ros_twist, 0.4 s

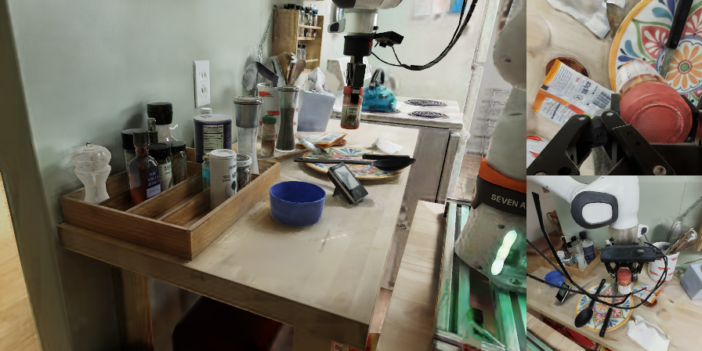R 368 -370 169, -2 1 -100, -41 91 2, 55. Camera 109 654 312, 43 -83 -35, -88 -47 3

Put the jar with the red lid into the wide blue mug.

twist: {linear: {x: -0.008, y: 0.259, z: 0.030}, angular: {x: 0.01, y: -0.01, z: 0.00}}
gripper: {position: 0.015}
